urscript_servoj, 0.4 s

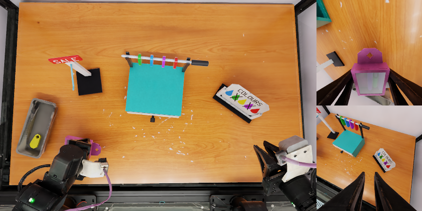R joints 1 51 66 -63 -14 -14, 235 -262 281, 65 25 -72, 35 -94 0, 18. L joints -26 59 33 -43 -8 79, 203 233 74, 36 -3 -93, -91 22 -36, 66. Camera 298 -3 755, 8 -2 -100, 0 -100 2
servoj([0.0123, 0.8907, 1.1556, -1.0939, -0.2366, -0.2489]) # right
rq_move(202) # right
servoj([-0.4597, 1.0377, 0.5708, -0.7555, -0.1335, 1.3768]) # left
rq_move(65) # left

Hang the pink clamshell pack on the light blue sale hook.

rq_move(204) # right
servoj([-0.5032, 0.9186, 0.3848, -0.2020, -0.3791, 0.7573]) # left
rq_move(80) # left
